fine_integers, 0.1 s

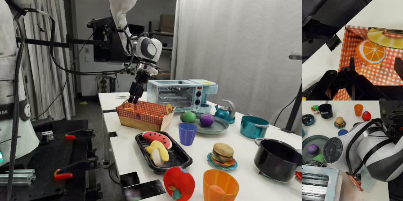R 419 272 119, -41 -14 -90, 55 75 -36, 66. Camera 216 -486 349, 36 89 -27, 93 -36 5
41853,27156,11926,-9237,-26055,3864,6648

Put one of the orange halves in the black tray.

41240,27042,9792,-9460,-26074,4212,6596
